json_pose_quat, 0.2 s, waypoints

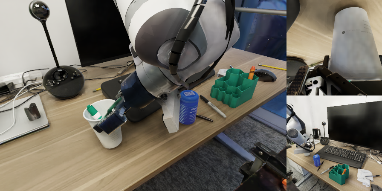R 605 388 85, 47 55 -69, -76 65 1, 83. Camera 252 455 368, 75 -39 -54, -48 -87 -4
{"arm": {"position": [0.605, 0.388, 0.085], "rotation": [0.357, -0.383, 0.835, 0.168], "gripper": 0.083}}

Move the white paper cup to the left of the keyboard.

{"arm": {"position": [0.609, 0.391, 0.080], "rotation": [0.363, -0.385, 0.832, 0.167]}}
